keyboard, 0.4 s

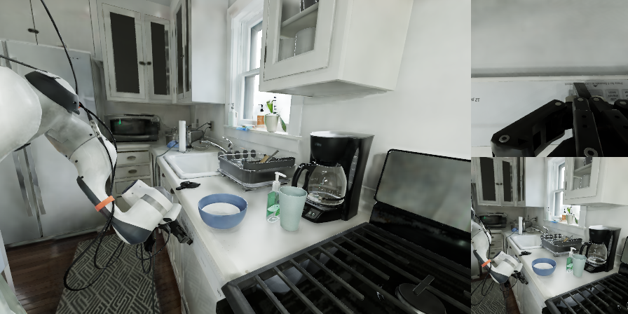R -174 531 724, 51 81 30, -49 -1 87, 0. Camera 365, 1 21 98, 100 -4 0

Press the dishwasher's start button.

> a22 r7 s12
